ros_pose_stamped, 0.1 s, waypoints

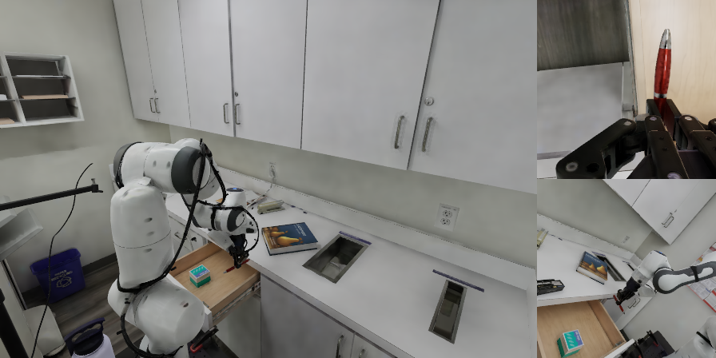R 418 176 36, -2 0 -100, 13 99 0, 12. Camera -184 -505 755, 72 61 -35, 65 -76 0
pose: {position: {x: 0.4179, y: 0.1762, z: 0.0362}, orientation: {x: -0.065, y: -0.998, z: -0.001, w: 0.008}}
gripper: {position: 0.0122}

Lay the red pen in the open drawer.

pose: {position: {x: 0.3984, y: 0.2430, z: 0.0161}, orientation: {x: -0.073, y: -0.997, z: -0.002, w: 0.003}}
gripper: {position: 0.0001}
